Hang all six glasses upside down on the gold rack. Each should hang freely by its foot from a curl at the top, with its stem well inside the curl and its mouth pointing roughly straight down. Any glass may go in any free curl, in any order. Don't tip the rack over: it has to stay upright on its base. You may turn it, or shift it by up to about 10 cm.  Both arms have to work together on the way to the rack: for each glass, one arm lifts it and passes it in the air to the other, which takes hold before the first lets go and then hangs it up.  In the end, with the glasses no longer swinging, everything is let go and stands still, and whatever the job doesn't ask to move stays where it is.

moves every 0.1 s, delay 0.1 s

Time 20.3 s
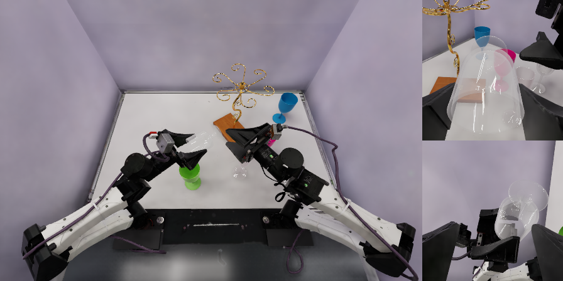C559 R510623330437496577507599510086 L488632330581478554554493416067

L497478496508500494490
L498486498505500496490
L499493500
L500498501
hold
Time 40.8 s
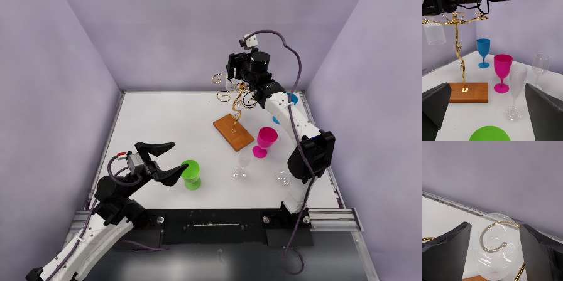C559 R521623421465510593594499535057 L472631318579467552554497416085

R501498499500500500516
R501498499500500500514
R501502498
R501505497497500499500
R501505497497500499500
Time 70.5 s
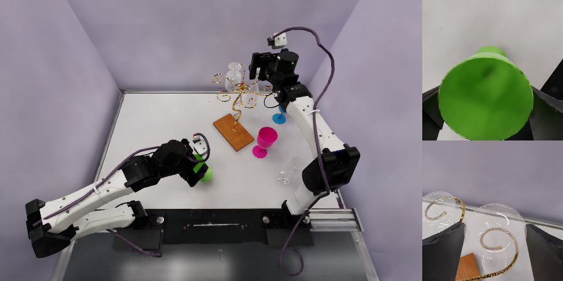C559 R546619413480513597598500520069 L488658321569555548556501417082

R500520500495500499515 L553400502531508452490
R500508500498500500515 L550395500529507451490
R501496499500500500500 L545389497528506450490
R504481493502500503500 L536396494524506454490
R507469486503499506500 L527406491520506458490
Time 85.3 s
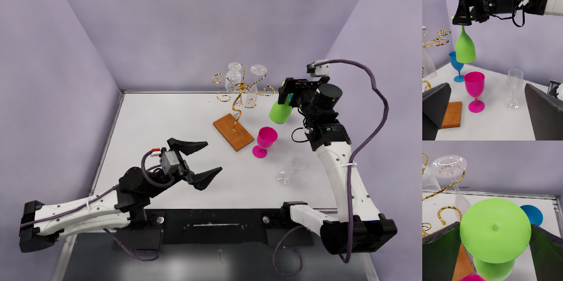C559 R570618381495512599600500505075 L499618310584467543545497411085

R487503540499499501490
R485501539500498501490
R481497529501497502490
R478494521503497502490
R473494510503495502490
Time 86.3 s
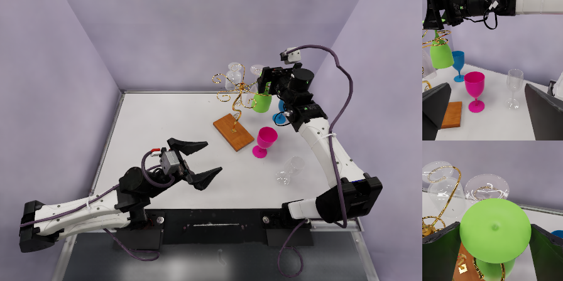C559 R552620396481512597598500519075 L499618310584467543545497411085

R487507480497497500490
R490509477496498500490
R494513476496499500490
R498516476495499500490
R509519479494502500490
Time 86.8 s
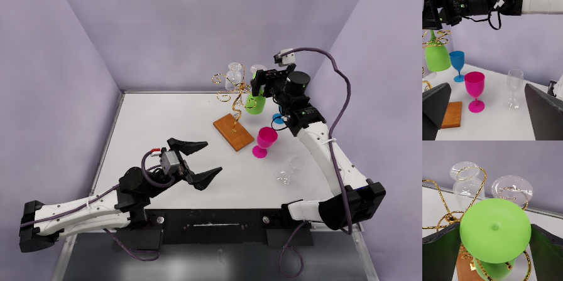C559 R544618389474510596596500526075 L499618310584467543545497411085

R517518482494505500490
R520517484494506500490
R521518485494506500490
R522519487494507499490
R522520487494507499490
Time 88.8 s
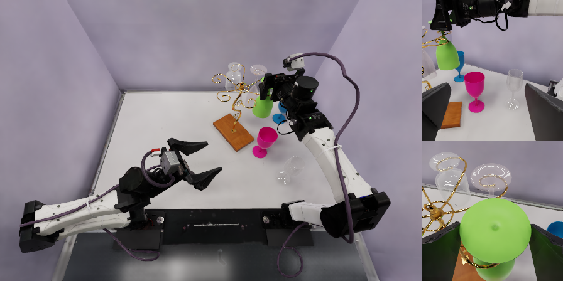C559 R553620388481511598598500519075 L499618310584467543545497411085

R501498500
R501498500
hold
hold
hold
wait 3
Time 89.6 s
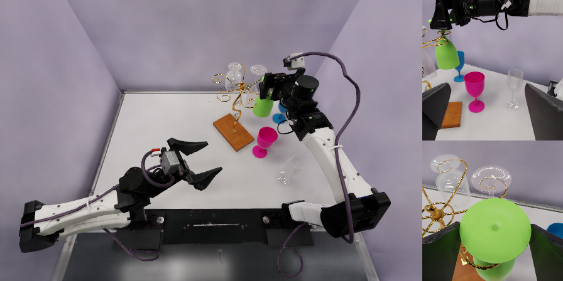C559 R553619388481511598598500519075 L499618310584467543545497411085

hold
R500508500498500500490
R500515500496500500490
R500519500495500500490
R500523500494500500490
R499523500494501500490
R499523500494501500490
R500523500494501500490
R501523500494501500490
R501523500494501500514
R501520500495501500511
R501513500497501500510
R501507500
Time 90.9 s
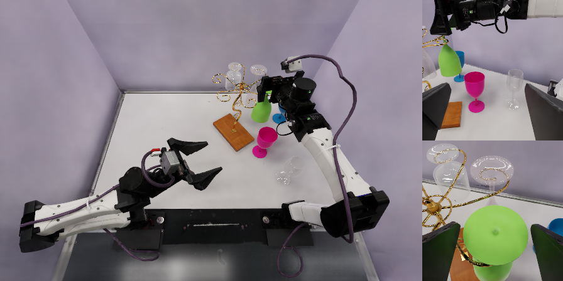C559 R553624388481515597598500520085 L499618310584467543545497411085

R501503500
hold
R501491499502500501500
R501483499504500501500
R503472495506500501500
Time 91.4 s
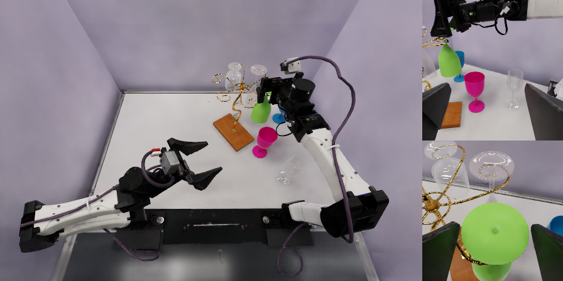C559 R553624388481515597598500519085 L499618310584467543545497411085

R505462490508499502500
R510466474506496501500
R514472458503492500500
R520495444497490497500
R520523438491487494500
R515558443483486490500
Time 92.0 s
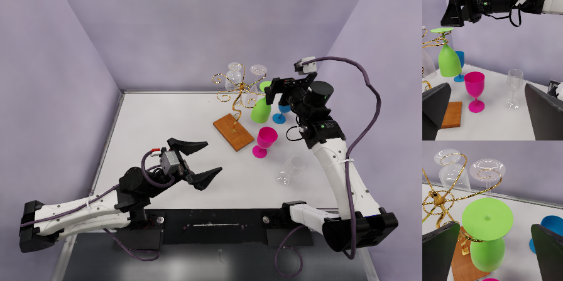C559 R559617377478511597598501522085 L499618310584467543545497411085

R512579450478484488500
R509586456477484488500
R508585457478483489500
R505576458481483491500
R504568459483483493500
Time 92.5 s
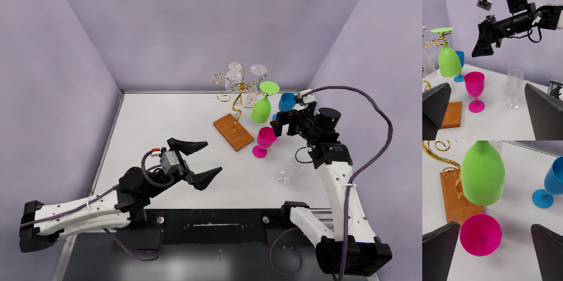C559 R566645360470537588594498533085 L499618310584467543545497411085

R502556465487485495500
R501547469489486496500
R498534476493488498500
R497524481495489499500
R496513487498491500500
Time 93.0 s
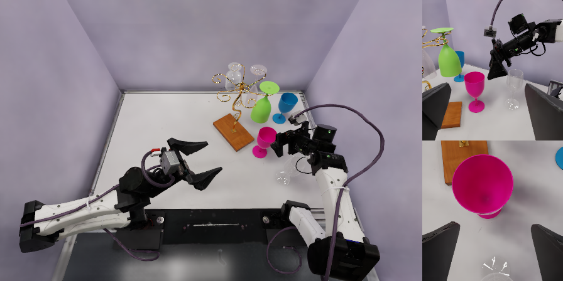C559 R569666350464553576590500543085 L499618310584467543545497411085

R495505491500493500500
R495501493500494500500
R495500494500495501500
R495499494500496501500
R495499494500496501500
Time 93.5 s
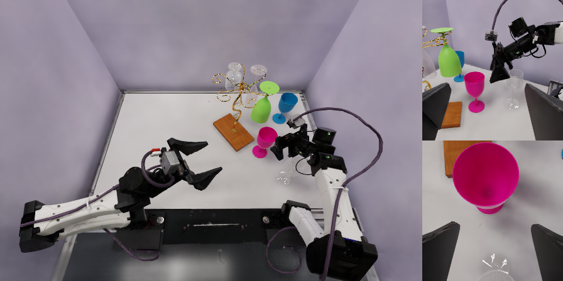C559 R569668349461555574589499546085 L499618310584467543545497411085

R496500495500497501500
R498500496
R499501498
hold
hold
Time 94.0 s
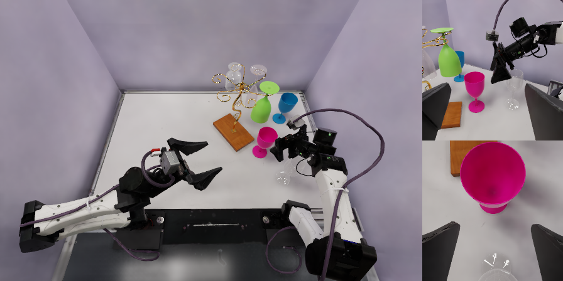C559 R568668347459554573587500549085 L499618310584467543545497411085

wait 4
R494504508
R487509515
R489508515
R495503514
R503499512502504500500
R505497509502503499500
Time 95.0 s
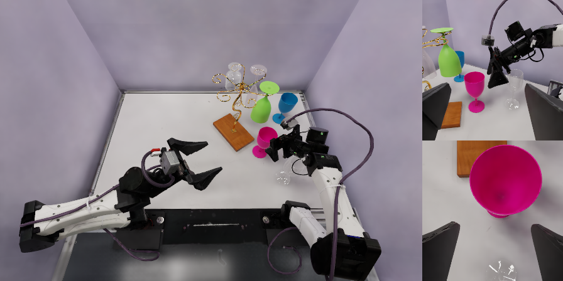C559 R564671349456555571585502552085 L499618310584467543545497411085

R504496507502503499500
R503496507502503499500
R500500511
R496504515
R491510520
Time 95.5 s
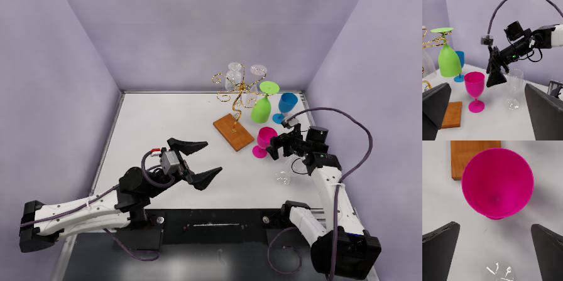C559 R565671352458554573587500549085 L499618310584467543545497411085

R487515524
R487516524
R488513525
R492508521
R493505518503501500500
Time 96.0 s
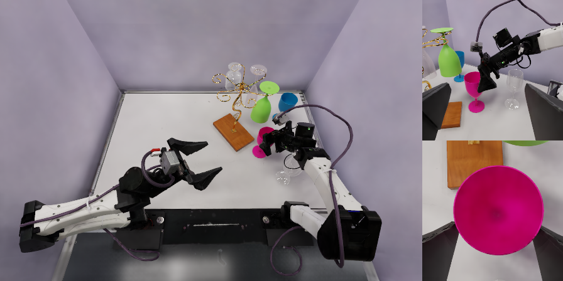C559 R560678358458556571587501550085 L499618310584467543545497411085

R496501512
R497499507
R498498503
R498498501
R498498501501500500480
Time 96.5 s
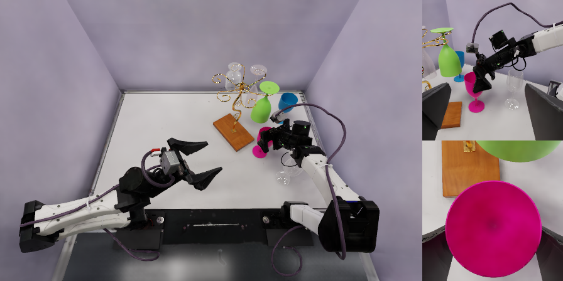C559 R559678362459555573587500549085 L499618310584467543545497411085

R498499500501500500480
R499499500500500500484
R500499500500500500484
R500499500500500500484
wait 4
R498490499501499500490
R497481497
R488468489507498501490 L496500501496502499500
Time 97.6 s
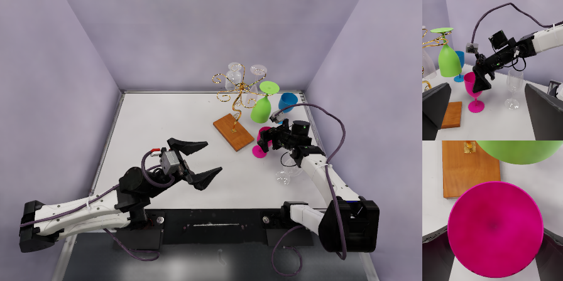C559 R559678362459555573587500549081 L499618310584467543545497411085

R479455483512496502490 L493500501493503498500
R464443474523493505490 L486501500482507496500
R456442467529491507490 L481502499473511495500
R450444464534489511490 L476500497463513493500
R450441467537489515490 L476503495455515492500
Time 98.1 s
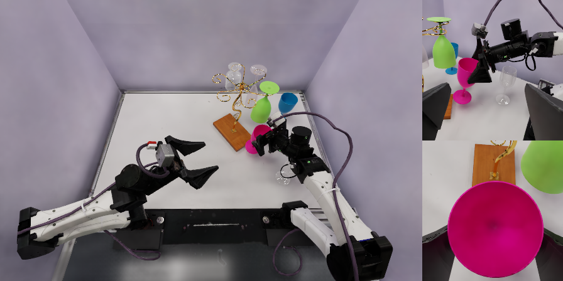C559 R546661352448535578581491558081 L495618312585471544541482410085

R454433472538489520490 L482510496449514493500
R457425473539490525490 L485516498444512493500
R464423473536491528490 L489521503442508493500
R468424470532491529490 L487520505441505492500
R477427470527492529490 L485517509442500490500
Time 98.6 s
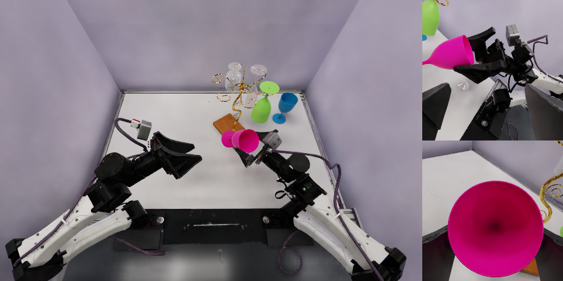C559 R525642337428489569570481569081 L485616314585485550529433431085

R482431471524492529490 L484514513442496489500
R488442475518494525490 L485514517443494487500
R489454479514495521490 L486514520444492486500
R492461481511496518490 L488514523446491485500
R493466483509496516490 L490512524448491483500
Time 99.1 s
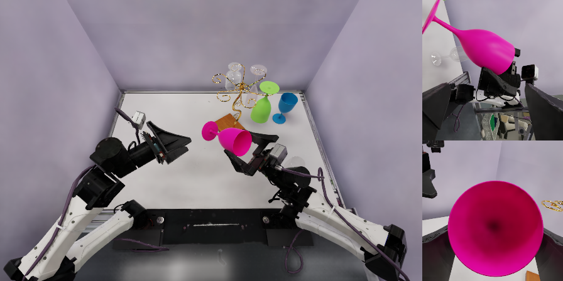C559 R514622325427454551563483576081 L479618322579508561519403487085

R494471486508497513490 L494509521455492484500
R494475487507498512490 L496508519461494485500
R494477489507499510490 L498505512471496488500
R495478490507499509490 L498502508479498491500
R500481496506501507490 L499501502487499494500
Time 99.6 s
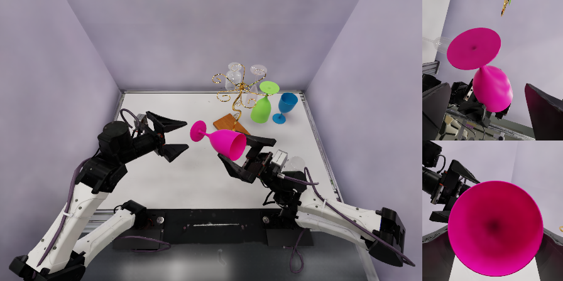C559 R509616319429442541558486580081 L477621331575525561503406535085

R504483499505503505490 L499499500492500496500
R506485501504504504490 L499499499495500497500
R505487501503503503490 L498499499497500498500
R504489502502503502490 L498499499
R503490502502503502490 L498499499
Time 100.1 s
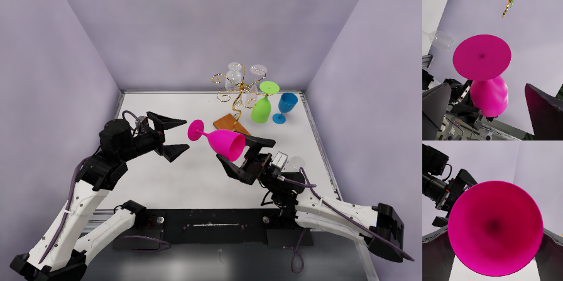C559 R508614318431439539558486580081 L477621331576528559500409543085

R503490502502503502490
R502491501502502502490
R502493500
R500498500
hold
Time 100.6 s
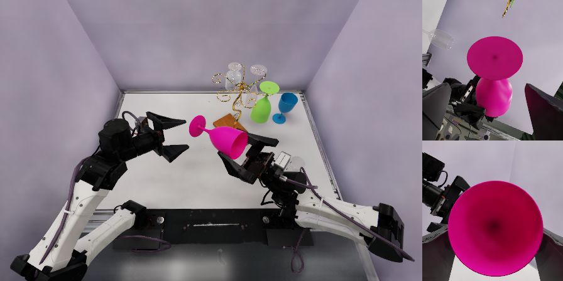C559 R509611318434436539561485578081 L477621331576528559499410544085

R499502500
R499502500
R499502500
R499502500
hold
hold
R499502500
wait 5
L505496504501501501500
L510492508503502501500
L509493507503502501500
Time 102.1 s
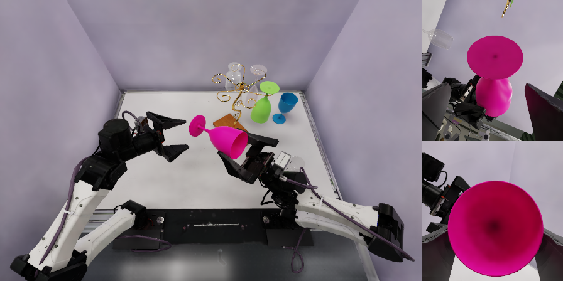C559 R509611318434436539561485578081 L477619331576527559499410543085

L507499506
L505500501
L504499500503501501500
L503497498504501500500
L503497499504501500500
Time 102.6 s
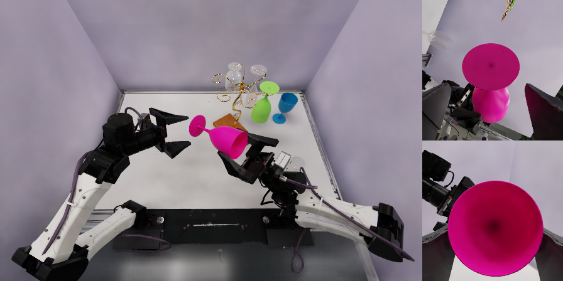C559 R509611318434436539561485578081 L478620334576530558500411546085

L507498503503500500500
L510499507501500499500
L515510512498499500500
L517520517495499501500
L518522519495498501500
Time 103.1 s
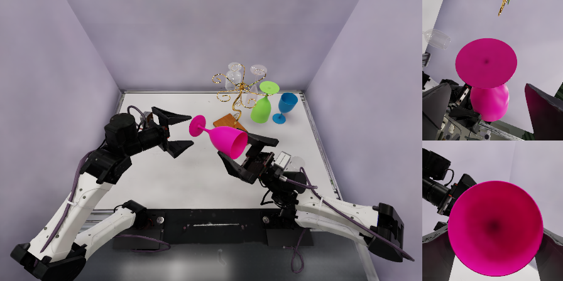C559 R509611318434436539561485578081 L481619334577527557500409542085

L517522520495498501500
L514518517496497501500
L510513513497498500500
L506504508500498499500
L503499506502499500500
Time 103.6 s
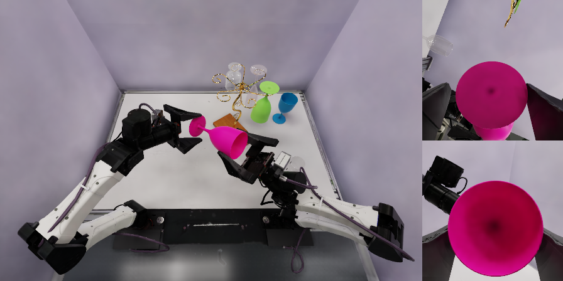C559 R509611318434436539561485578081 L488623339577530557502411545085

L501500504
L501501503
L501502503500499500476
L501502503500499500476
L501502503500500500482
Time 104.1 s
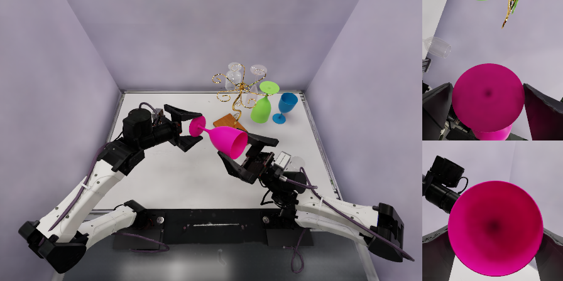C559 R509611318434436539561485578081 L488623340576529558501410543075

L501502503500500500487
L501502502500500500487
L501502502500500500487
L501502502
L501502502
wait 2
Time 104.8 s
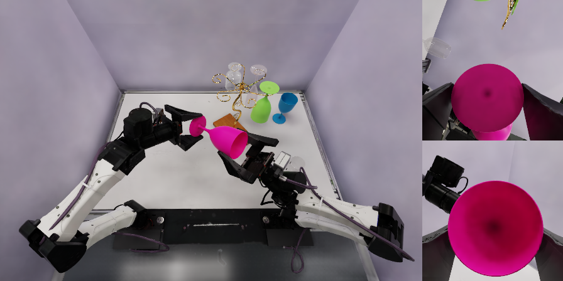C559 R509611318434436540561485578081 L488623341576529558501410543075

hold
hold
R500500499500499500514
R500500499500499500505
R500500499500499500505
hold
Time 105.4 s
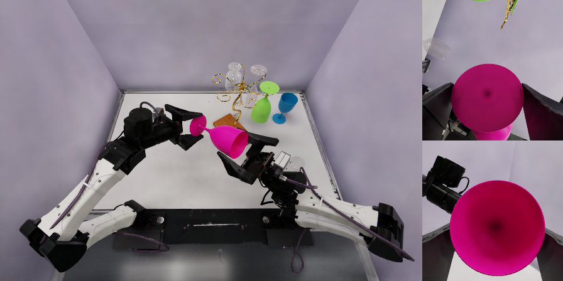C559 R509611318434436540561485578085 L489623341577528558501410543075

L499502499
L499502499
R506506497 L499502499
R511512493 L499502499
R519522489 L499502499
R526525488500501499500 L499501499
R527527492498503496500 L499501499
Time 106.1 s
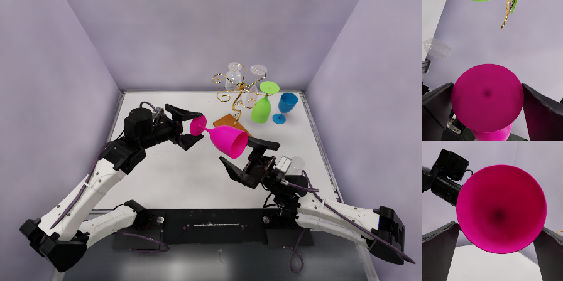C559 R512616315432437539559485579085 L489623341576528558502410543075

R524529499496505491500
R519533513491508483500 L493499504501497501490
R513541525485510476500 L487497509503495502490
R513549534476513470500 L478493521512492508490
R517545536471514469500 L470490531519489514490
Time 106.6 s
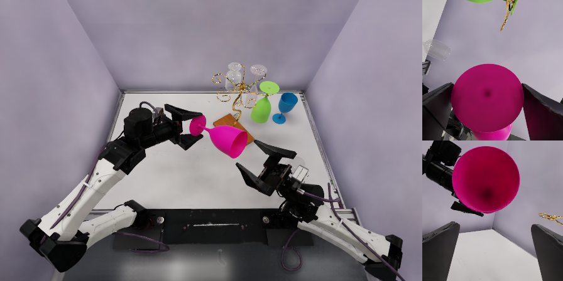C559 R524625317430448549565482574085 L487623343575528560502409541075

R527540533465516471500 L471489540528490523490
R534543530461518473500 L477487544534493530490
R540548524457520475500 L487487546537498536490
R544552519454522477500 L491488546538500539490
R551552511452525480500 L496486545540503540490
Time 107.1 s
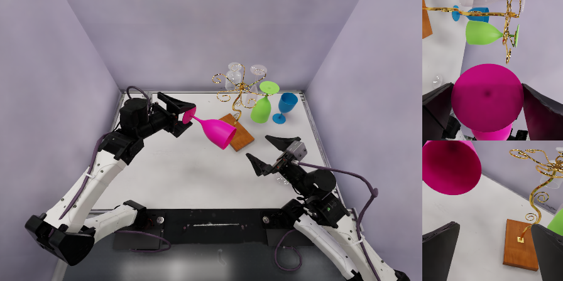C559 R536633327435489575576488564085 L480625356562529573526405517075

R556549503453527482500 L499484544541504540490
R561543492455529486500 L500482546541505541490
R564539484457531487500 L502481548541505541490
R566535477458533489500 L503478552541504542490
R565532472460534490500 L505477553541504542490
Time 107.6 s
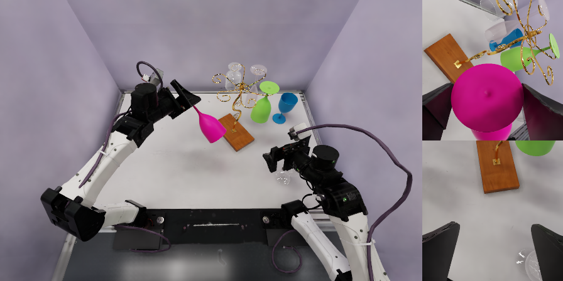C559 R556647329466543583593502537085 L480627372554527580566428479075

R560529469462534491500 L508476552540503540490
R555526467464532492500 L509475551539502539490
R545521469469527494500 L509475544534501533490
R538516473473524496500 L509473538531501529490
R527511479480517497500 L506473527525501521490
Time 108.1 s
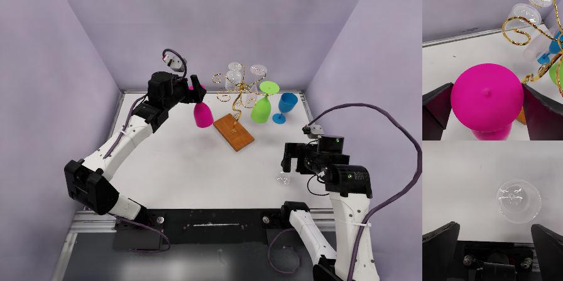C559 R576658320499579561600504496085 L484628390549521585587476456075

R520506485485513497500 L505472519520500515490
R514500490491508497500 L503473512515500509490
R511495494496505497500 L503474508512500504490
R509493497499504496500 L503476505509500502490
R508492499500503496500 L503478504508500500490
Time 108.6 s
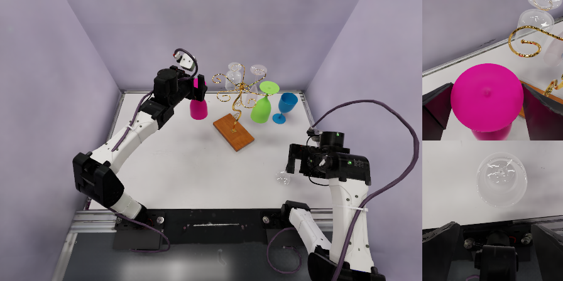C559 R580662316505589546599503484085 L485627395547516587588497453075

R507493500501502496500 L503479504507500500490
R507493500501502496500 L504480503506500499490
R506494500501501497500 L504481503505500499490
R505496500 L503488502504500499490
R503499500 L501495501
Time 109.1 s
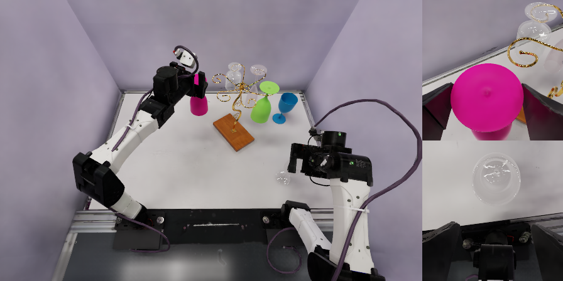C559 R581661316508588547598501482085 L486622396547512588588500453075

L500502501
L500504500
L500505500
L500504500
L500504500
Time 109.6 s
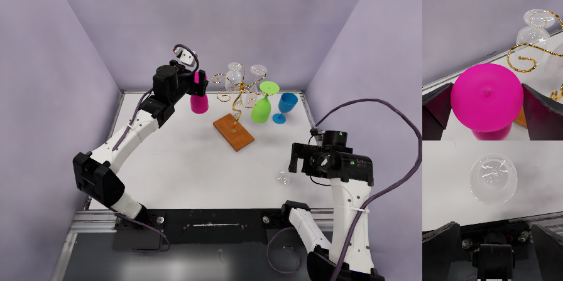C559 R582660316509588547598500481085 L486621396547510588588501453075

L500504500
L500503500
L500503500
L500503500
L500503499
L500503499
L500503499
L500503499
L500503499
L500503500
L500503499
L507507500498502501490
L514511500496503502490
L513510500497503502490
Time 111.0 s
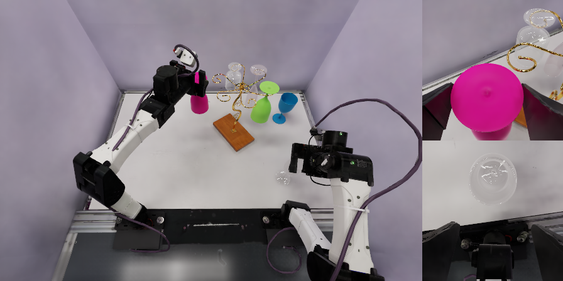C559 R582660316509588547598500482085 L486621396547510588588501453075

L510506500497502501490
L503498499
L500492499
L499491499
L499491499
L507489497501502499490
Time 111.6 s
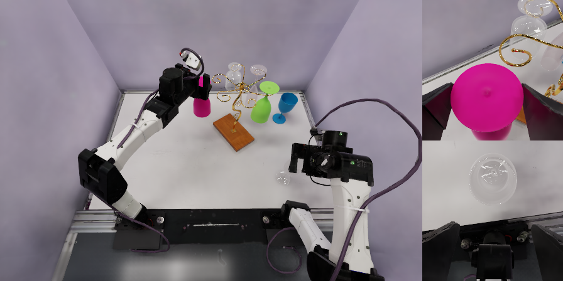C559 R582660316509588547598500482085 L489626396549515586587501451075

L514486496501504497490
L522484497502504497490
L528486499501504497490
L532494501499504498490
L532500502498504499490
